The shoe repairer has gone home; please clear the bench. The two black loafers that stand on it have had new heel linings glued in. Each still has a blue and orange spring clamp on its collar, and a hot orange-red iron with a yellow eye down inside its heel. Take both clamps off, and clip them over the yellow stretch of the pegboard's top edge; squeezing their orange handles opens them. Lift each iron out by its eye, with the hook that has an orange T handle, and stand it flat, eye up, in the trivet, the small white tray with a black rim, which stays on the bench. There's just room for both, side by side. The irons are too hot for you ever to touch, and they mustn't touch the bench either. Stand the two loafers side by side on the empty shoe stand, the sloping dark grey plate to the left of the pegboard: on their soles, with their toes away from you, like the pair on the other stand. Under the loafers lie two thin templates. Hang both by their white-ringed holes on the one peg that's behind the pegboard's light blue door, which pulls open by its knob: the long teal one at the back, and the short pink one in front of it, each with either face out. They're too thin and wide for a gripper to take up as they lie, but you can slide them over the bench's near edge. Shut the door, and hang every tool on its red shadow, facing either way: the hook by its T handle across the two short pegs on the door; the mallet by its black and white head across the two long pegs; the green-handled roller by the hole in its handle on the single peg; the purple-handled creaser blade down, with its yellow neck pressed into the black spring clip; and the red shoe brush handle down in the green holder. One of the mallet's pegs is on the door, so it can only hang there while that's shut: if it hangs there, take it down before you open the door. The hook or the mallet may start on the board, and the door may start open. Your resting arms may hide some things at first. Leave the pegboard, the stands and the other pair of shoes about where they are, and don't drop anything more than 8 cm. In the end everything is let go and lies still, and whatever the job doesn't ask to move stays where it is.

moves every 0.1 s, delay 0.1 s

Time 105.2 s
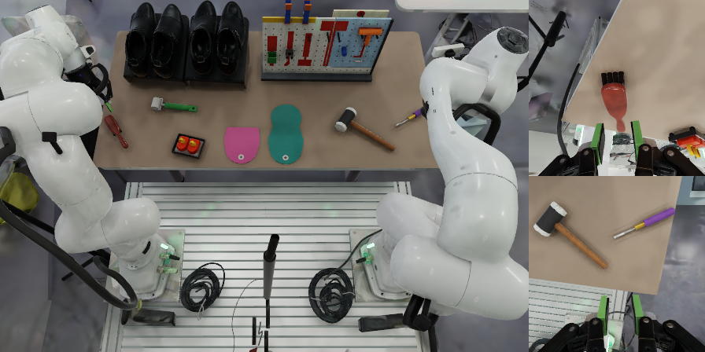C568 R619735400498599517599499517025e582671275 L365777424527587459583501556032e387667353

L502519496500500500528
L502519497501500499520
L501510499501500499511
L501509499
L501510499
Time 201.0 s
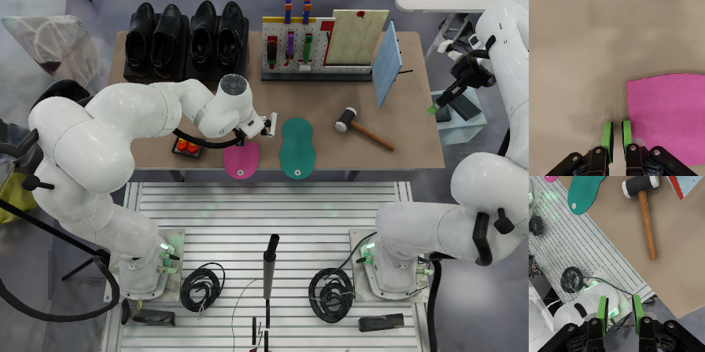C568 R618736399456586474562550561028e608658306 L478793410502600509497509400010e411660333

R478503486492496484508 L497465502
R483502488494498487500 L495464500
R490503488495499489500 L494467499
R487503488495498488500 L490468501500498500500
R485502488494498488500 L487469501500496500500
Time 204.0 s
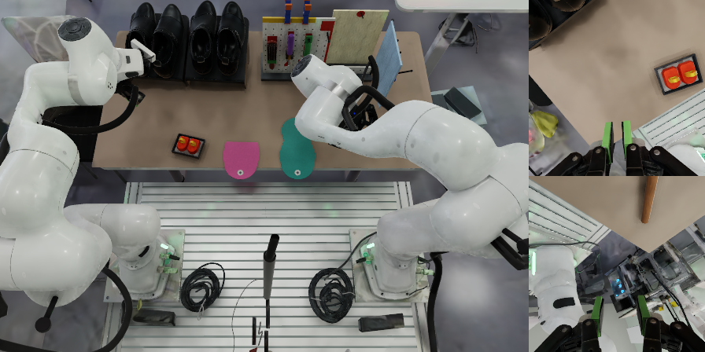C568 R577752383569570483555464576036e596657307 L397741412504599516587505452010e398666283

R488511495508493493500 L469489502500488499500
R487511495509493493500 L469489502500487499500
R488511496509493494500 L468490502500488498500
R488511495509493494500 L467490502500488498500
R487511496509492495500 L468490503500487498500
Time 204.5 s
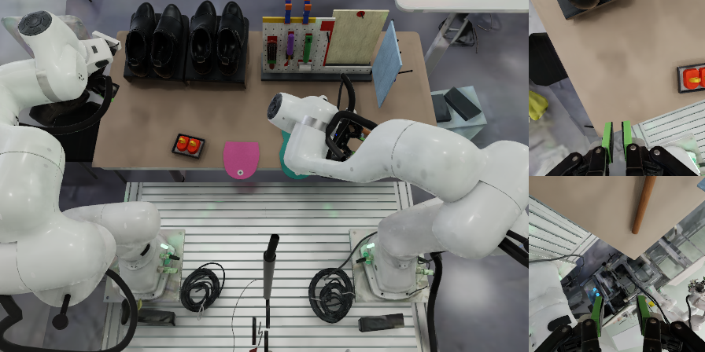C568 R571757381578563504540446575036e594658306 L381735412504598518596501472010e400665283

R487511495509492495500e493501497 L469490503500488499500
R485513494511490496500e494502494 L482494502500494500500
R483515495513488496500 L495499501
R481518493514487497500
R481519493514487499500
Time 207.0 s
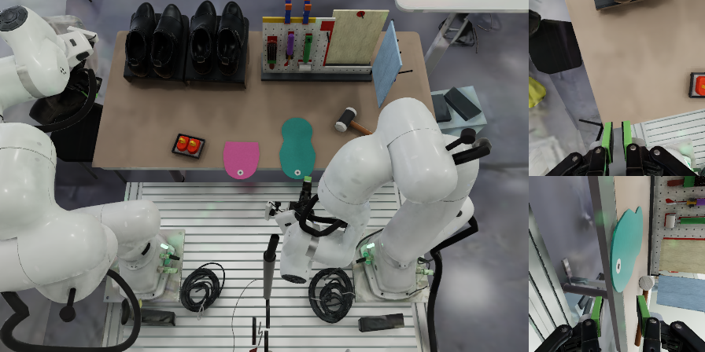C568 R533793368516531594505405531036e570665334 L373732413503598519598501482010e401665285

hold
hold
hold
hold
R502501507506501499500
R503502513512501498500
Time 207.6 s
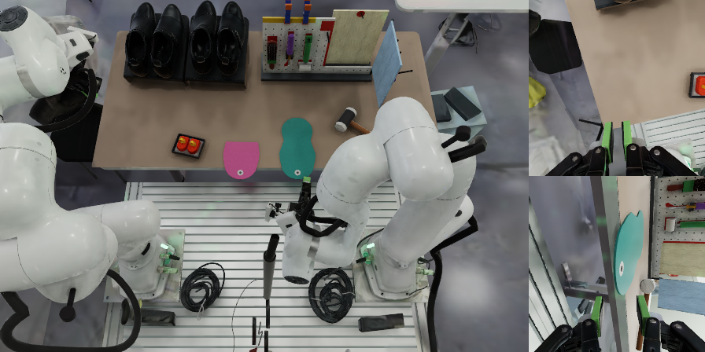C568 R534792369515528595505404527036e566668337 L373732413503598519598501482010e401665285

R502506513513500497500
R500506512511500498500
R499500510509500499500
R499500504505500499500
R500502503504500499500
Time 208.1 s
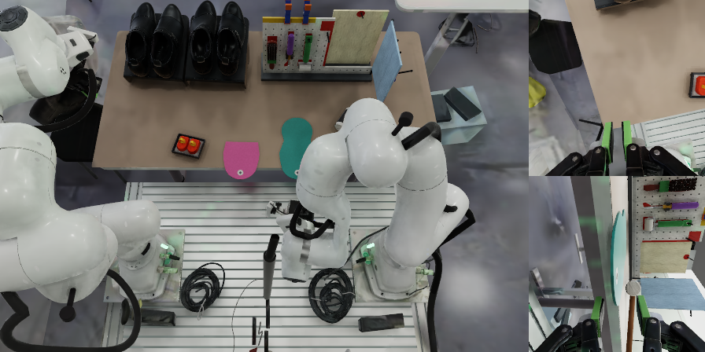C568 R535794375516510598501400510036e554679346 L373732413503598519598501482010e401665285

R500500506506500499500
R500502507507500499500
R500504506507500499500
R499501505505500499500
R499500502
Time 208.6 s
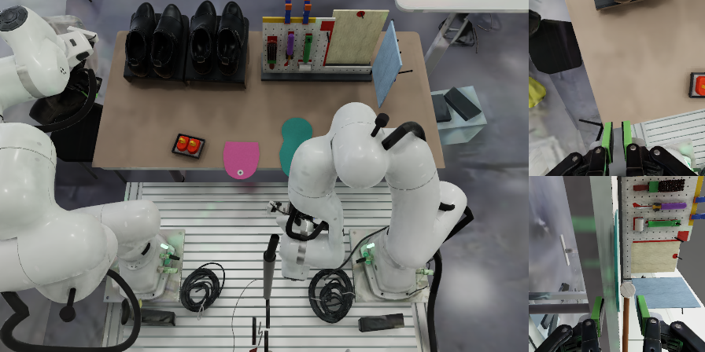C568 R535795378516499599500400499036e548685347 L373732413503598519598501482010e401665285

hold
hold
hold
R500500499500500500464
R500500499500500500464
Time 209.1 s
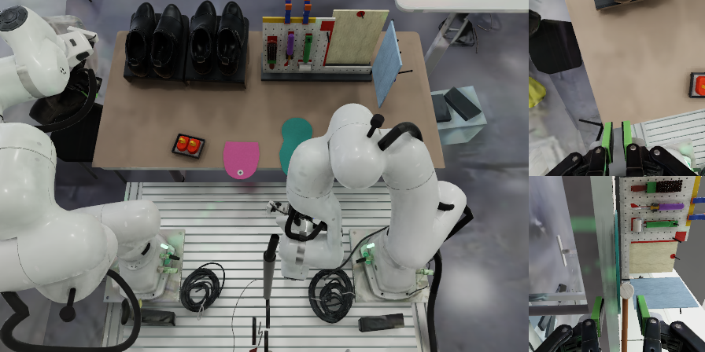C568 R535795378516499599500400499034e547686348 L373732413503598519598501482010e401665285

R500500499500500500467
R500500500500500500476
R500500500500500500484
R500500500500500500493
hold
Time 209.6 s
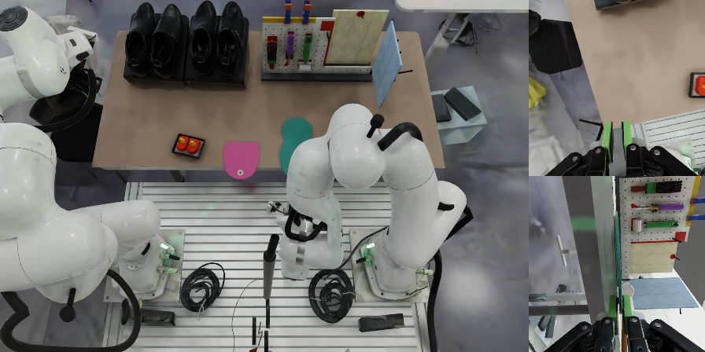C568 R535795378516499599500400499004e549684347 L373732413503598519598501482010e401665285

hold
R500487500
R501475501
R502464505497500500496
R503464508495500500496
R504459519490500500496
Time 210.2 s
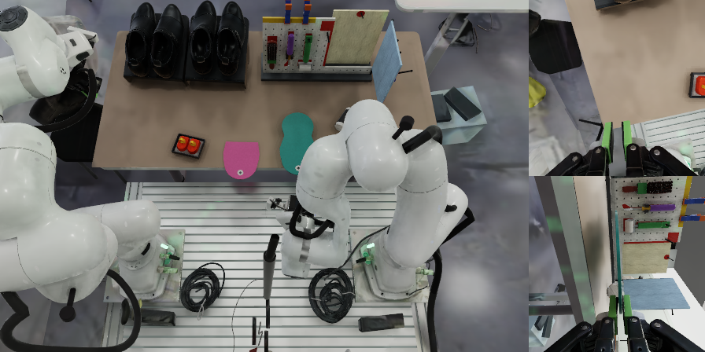C568 R535782379516502599500400502004e562673336 L373732413503598519598501482010e401665285

R506455527486500500496
R507449534483500500496e609467358
R508444536481499500496e603494363
R506440539479499502496e593512391
R505435541477499503496e581519422
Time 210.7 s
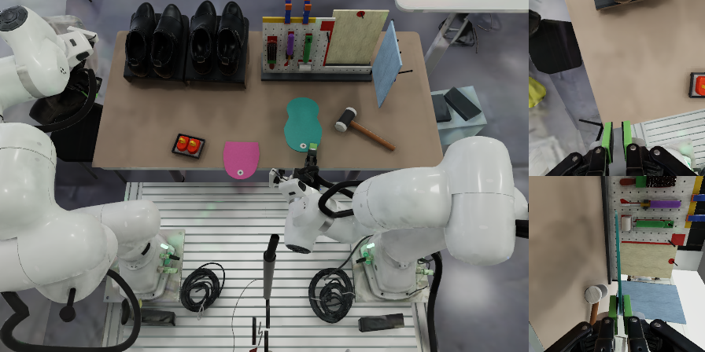C568 R538763393520523595499403524004e596659302 L373732413503598519598501482010e401665285

R503435538478498503496e563518454
R505443535480498502496e540510485
R507453534481500501496
R508460533482500500496
R511462534481500500496
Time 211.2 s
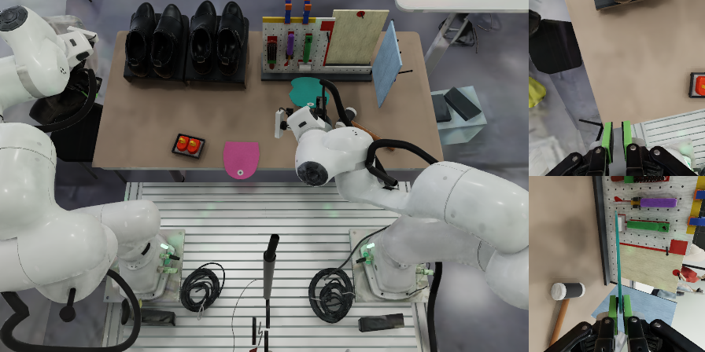C568 R541735411518555582501417556004e617663289 L373732413503598519598501482010e401665285

R515467536480500501496
R517478533482500501496
R516484529485499501496
R515490523487499500496
R516491524487499500496
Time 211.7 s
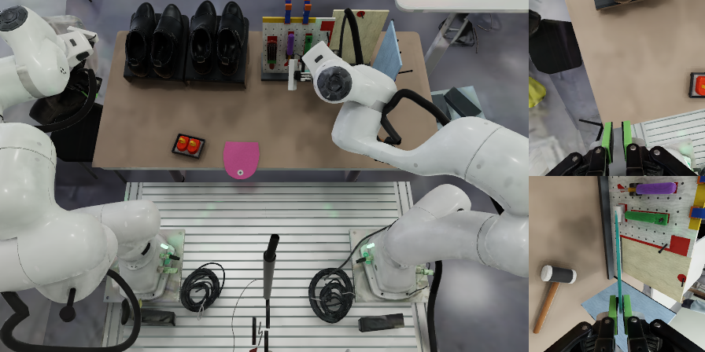C568 R550724427517577562501437578004e618660299 L373732413503598519598501482010e401665285

R519494526486500501496
R519496525487500501496
R520497525487500501496
R521500524487499501496
R523501526487499501496
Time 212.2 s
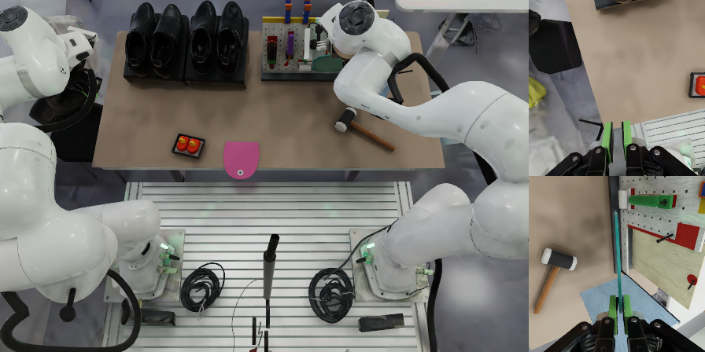C568 R561722440516590542501458591004e614658311 L373732413503598519598501482010e401665285

R524502527487500501496
R522502525487500500496
R523501526487499500496
R523501526487499501496
R523501526487500501496
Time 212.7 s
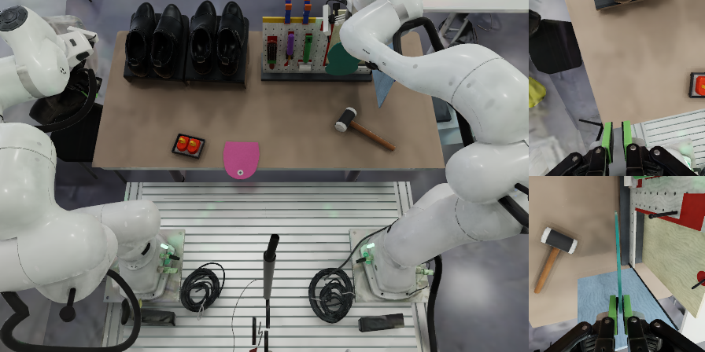C568 R573724452515597520501480598004e605658327 L373732413503598519598501482010e401665285

R525502528487500501496
R520502529489500501496
R514501528492500501496
R510500524495500500496
R508500517496500500496
